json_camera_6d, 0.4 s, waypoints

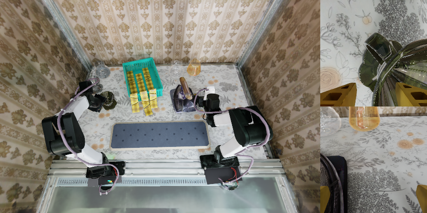R 276 -70 934, 2 -58 81, 100 -1 -3, 93. L -361 -14 925, 0 7 100, 46 -89 6, 39. Camera 852, -3 -50 -87
{"right": {"position": [0.276, -0.070, 0.934], "rotation": [-0.028, -0.812, -0.583, 0.999, -0.009, -0.035], "gripper": 0.093}, "left": {"position": [-0.361, -0.014, 0.925], "rotation": [-0.890, -0.455, 0.035, 0.456, -0.888, 0.063], "gripper": 0.039}}

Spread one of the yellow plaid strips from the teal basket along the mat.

{"right": {"position": [0.276, -0.070, 0.934], "rotation": [-0.028, -0.812, -0.583, 0.999, -0.009, -0.035], "gripper": 0.093}, "left": {"position": [-0.350, -0.011, 0.870], "rotation": [-0.882, -0.469, 0.037, 0.470, -0.881, 0.058], "gripper": 0.040}}
